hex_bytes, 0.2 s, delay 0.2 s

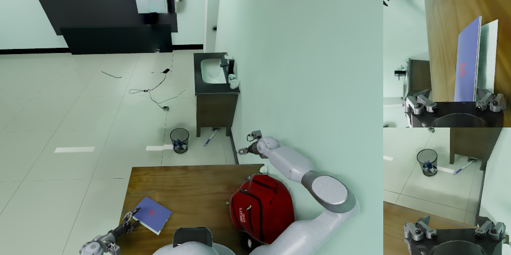R 313 959 707, -15 84 53, 96 -1 29, 90. L -324 1135 384, 53 40 75, -11 91 -41, 90. Camera 1208, -1 72 69, 100 2 0

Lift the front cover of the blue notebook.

8008008008008008000007F47838477C184D6F1000
